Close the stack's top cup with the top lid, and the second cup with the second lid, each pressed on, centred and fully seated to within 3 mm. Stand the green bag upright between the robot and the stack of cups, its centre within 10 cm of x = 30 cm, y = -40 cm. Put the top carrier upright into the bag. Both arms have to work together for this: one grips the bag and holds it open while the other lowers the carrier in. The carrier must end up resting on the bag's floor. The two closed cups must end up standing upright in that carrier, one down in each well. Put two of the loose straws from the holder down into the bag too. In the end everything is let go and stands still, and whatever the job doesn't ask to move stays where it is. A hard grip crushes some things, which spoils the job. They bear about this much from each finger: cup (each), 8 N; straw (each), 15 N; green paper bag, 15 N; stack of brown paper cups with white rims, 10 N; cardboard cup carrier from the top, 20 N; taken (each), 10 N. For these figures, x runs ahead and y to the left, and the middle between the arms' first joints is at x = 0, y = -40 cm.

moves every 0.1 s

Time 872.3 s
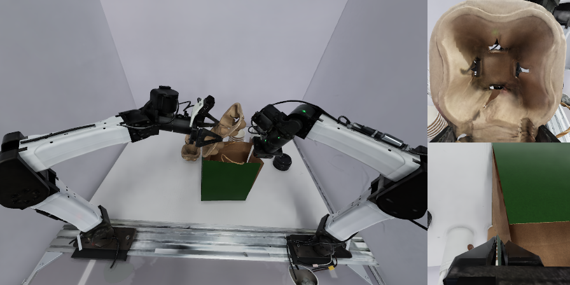C542 R549612354486592536401487496004 L512579346597523507505508400071

hold
L502500505501498500500
L505500510502497500500
L509500515502497499500
L512501519503496499500
L511504519504496499500
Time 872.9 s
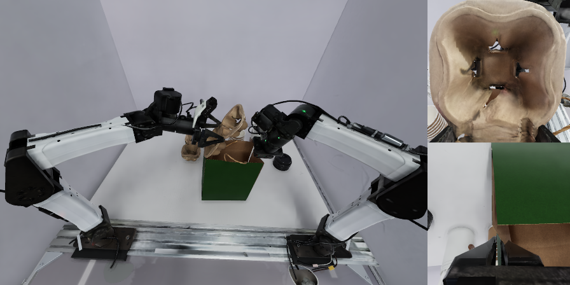C542 R550612355487592537401488496004 L514581348597523507505508400071

L509504517504496499500
R496499500 L505513514504496500500
R496499500 L503524512503496503500
R496499499 L501536510501496506500
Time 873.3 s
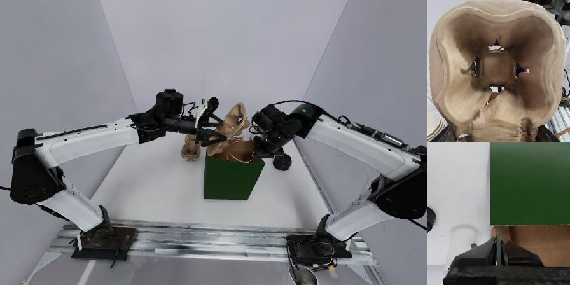C542 R551612355489592537401489497004 L516581350598519507505511401071

R495499499 L500547509499495510500
R495499500 L499557508497495515500
R495499500 L499567508496495519500
R495499500 L500575507494495523500
